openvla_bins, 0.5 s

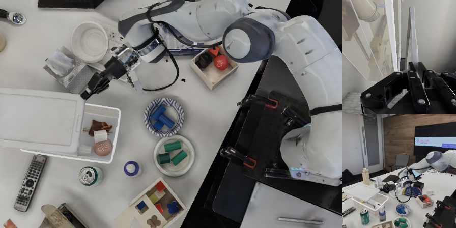R -293 -63 1150, -72 69 -9, -3 -16 -99, 12. Camera 1264, 0 -20 -98

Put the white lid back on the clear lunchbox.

128 129 128 129 129 128 0
